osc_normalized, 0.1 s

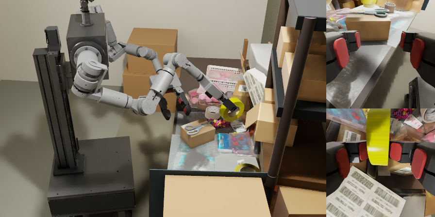R 814 -208 197, 67 14 -73, -21 98 0, 21. L 542 -99 85, 22 -88 -43, -97 -24 -1, 106. Base. Camera 219 -1805 1311, 11 82 -56, 99 -14 0

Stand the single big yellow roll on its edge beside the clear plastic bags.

[-0.023, -0.043, -0.002, -0.002, 0.000, 0.014, 0.79, 0.000, 0.000, 0.000, 0.000, 0.000, 0.000, -1.00, 0.000, 0.000, 0.002]
